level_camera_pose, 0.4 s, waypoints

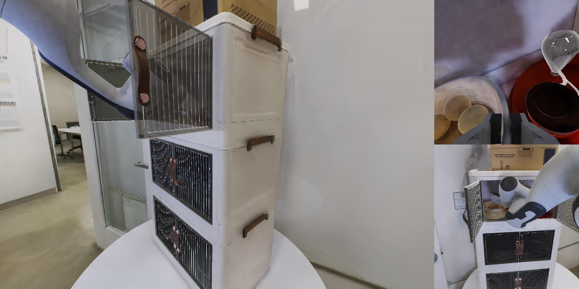R -69 10 685, 67 57 47, 39 27 -88, 8. Camera 629, 0 20 98, 100 -1 0
R483502421567557547539527412008

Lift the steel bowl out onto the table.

R477502417571557542531528409000
